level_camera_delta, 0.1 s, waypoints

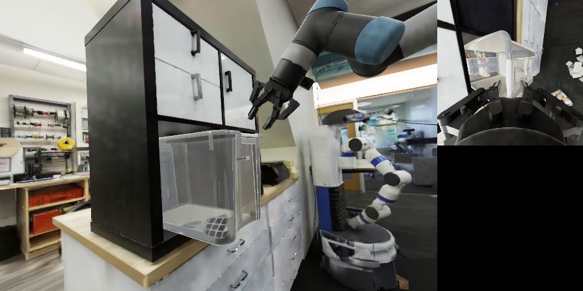R 123 -86 504, -52 77 37, 62 64 -46, 47. Camera 281, 0 -4 100, 100 6 0

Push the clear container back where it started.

R497498500501500501501
